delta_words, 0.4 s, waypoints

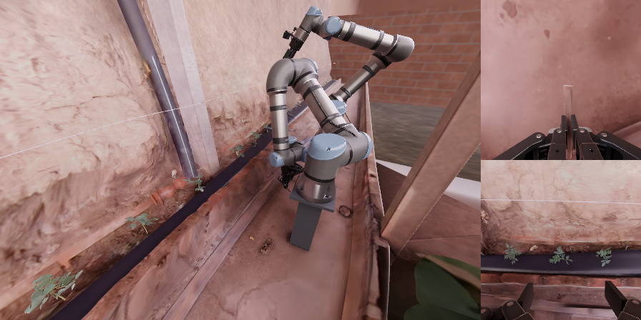R 282 70 1350, -42 88 23, 47 -1 88, 88. L 291 725 913, 5 100 -7, -84 0 -55, 9. Camera 690, 0 50 86, 100 0 0

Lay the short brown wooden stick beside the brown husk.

L left 132 down 1 near 86 tipnear 6 ccw 15 tipright 2 close 9
